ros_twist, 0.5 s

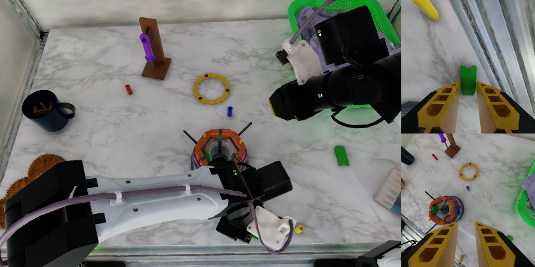R 309 -132 211, 40 39 -83, 51 -85 -16, 25. L 102 -64 26, -13 -22 -97, -88 48 1, 25. Camera -4 8 696, 45 4 -89, -1 -100 -5

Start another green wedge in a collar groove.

right_twist: {linear: {x: 0.062, y: 0.119, z: 0.055}, angular: {x: 0.25, y: 0.15, z: 0.22}}
right_gripper: {position: 0.032}
left_twist: {linear: {x: 0.056, y: 0.003, z: 0.228}, angular: {x: -0.61, y: -0.12, z: 0.49}}
left_gripper: {position: 0.000}
